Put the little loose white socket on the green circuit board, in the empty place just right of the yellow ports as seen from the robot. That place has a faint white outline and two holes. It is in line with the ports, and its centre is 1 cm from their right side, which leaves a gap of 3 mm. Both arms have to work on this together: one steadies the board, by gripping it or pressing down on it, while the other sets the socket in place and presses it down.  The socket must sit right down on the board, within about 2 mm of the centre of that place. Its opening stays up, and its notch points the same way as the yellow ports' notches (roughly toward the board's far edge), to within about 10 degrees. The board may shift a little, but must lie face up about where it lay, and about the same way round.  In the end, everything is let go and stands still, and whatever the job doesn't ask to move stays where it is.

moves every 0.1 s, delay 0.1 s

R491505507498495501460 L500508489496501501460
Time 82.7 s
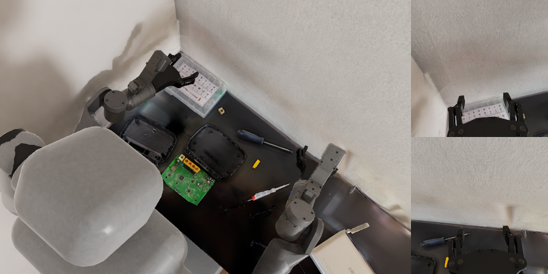C573 R581751318543557570585500448072e521742204 L494756388572529563565502424072e391744288

R482509515497491502460 L500516478491501502460
R470515525495485502467 L501525461485502503460
R463518531493481502486 L501530452482503504460
R459521535492479502495e543487515 L499533445481504505469
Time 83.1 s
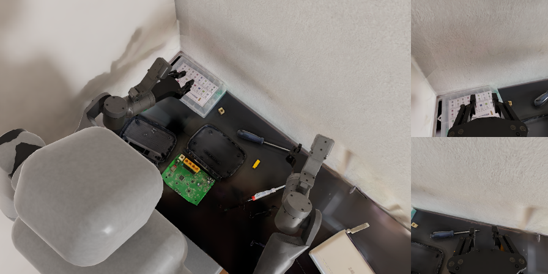C573 R572756325530562573592500462030e527741206 L494764378572541556564493423023e390743284

R458522537492478502500e545485521 L497534443480504505484
R459524536491477500500 L495534441479504505500
R458523536491477500500 L494533442479503505500e491491484
R460523536491478499500 L493532441479503505500e490490487
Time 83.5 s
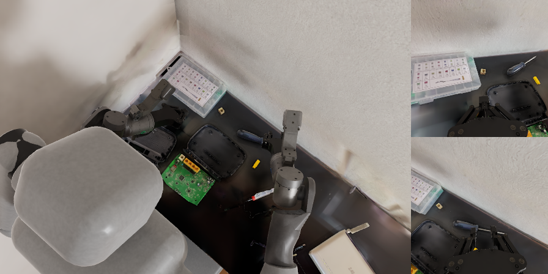C573 R551768341501572569600501497028e544735217 L492779353571562535561473425000e388739275

R460524536492478498500 L491532440479504506500
R458525537492477497500e526475554 L493523457485503504500
R458527537491476497500e520472561 L496513474491502502500
R464526535492478496500 L498507488496501501500e492498504
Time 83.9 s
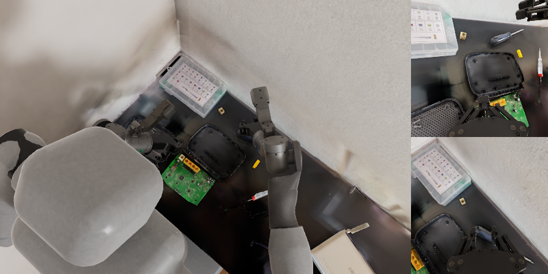C573 R535778353484579559597501525028e552728234 L490788336568571519560462429000e386737272

R468525532493480496500 L499503494e491498508
R474522525495484496500 L498502499
R480519521496487496500 L499501499
R487514514497491497500
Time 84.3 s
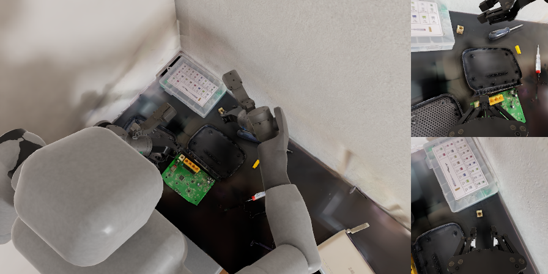C573 R522788364474585546587501549028e552720255 L489789334568572517559461430000e384736273

R491509510498494498500
R496504505499497499500 Le494499507
R499501502 Le494499507
hold
